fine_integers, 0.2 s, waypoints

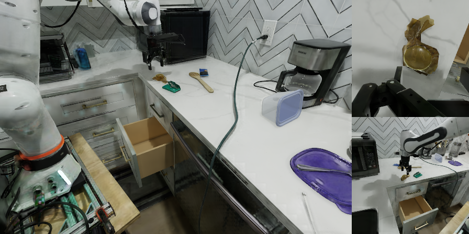R 614 197 77, 1 -2 -100, -100 0 -1, 80. Camera 37 -609 404, 55 62 -56, 74 -67 -1
61413,19748,7733,22152,-22209,320,7972

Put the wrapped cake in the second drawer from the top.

62043,19631,6699,22046,-22310,-86,7965
